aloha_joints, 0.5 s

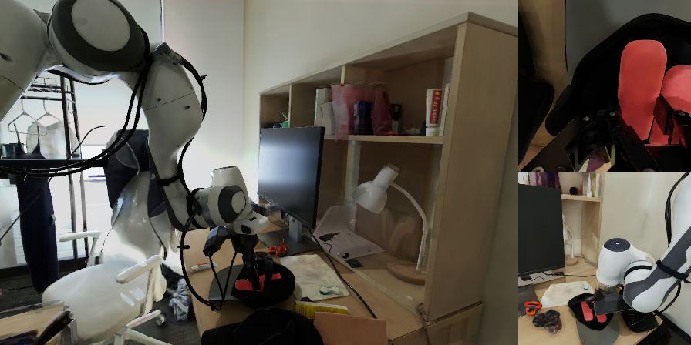R joints 10 32 -3 -123 -33 165 70, 597 77 59, 22 -13 -97, 50 87 -1, 37. Camera 225 -489 483, 55 82 -15, 83 -55 2
[0.166, 0.557, -0.049, -2.148, -0.574, 2.884, 1.216, 0.42]

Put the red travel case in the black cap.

[0.366, 0.620, -0.250, -2.120, -0.712, 2.988, 1.411, 0.55]
